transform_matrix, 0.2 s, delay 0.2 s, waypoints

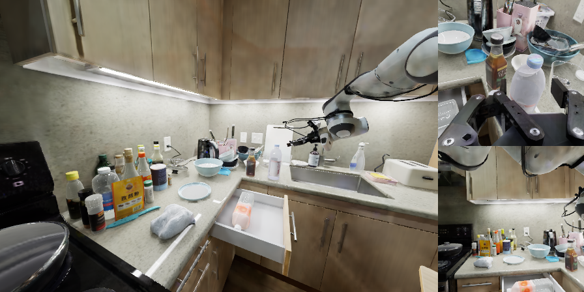R 656 -468 276, 91 6 -41, 11 -99 10, 62. Camera 268 438 434, 76 -62 -21, -63 -77 3
matrix: 0.397 0.106 0.912 0.656 0.132 -0.990 0.057 -0.468 0.908 0.098 -0.407 0.276; gripper: 0.062

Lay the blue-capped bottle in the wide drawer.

matrix: 0.379 0.013 0.925 0.663 0.001 -1.000 0.013 -0.493 0.925 -0.004 -0.379 0.283; gripper: 0.063
